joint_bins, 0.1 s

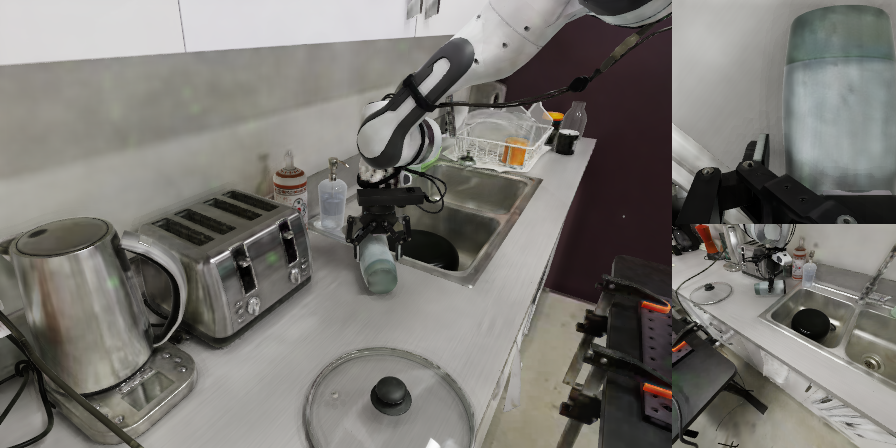R joints -17 56 7 -89 4 132 38, 624 -85 211, -17 21 -96, 80 59 -1, 87. Camera 296 624 703, 47 -75 -46, -84 -54 2

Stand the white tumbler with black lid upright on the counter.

128 128 128 129 128 127 127 255
